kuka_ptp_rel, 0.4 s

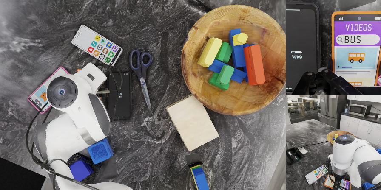R joints 26 16 14 -118 -4 133 25, 452 376 30, -2 1 -100, -27 96 2, 76. Camera 499 204 972, -1 -1 -100, 25 -97 0

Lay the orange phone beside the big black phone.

PTP_REL {A1 0.12, A2 0.98, A3 -0.08, A4 -0.32, A5 -0.52, A6 1.31, A7 0.64}
GRIP(35.9)
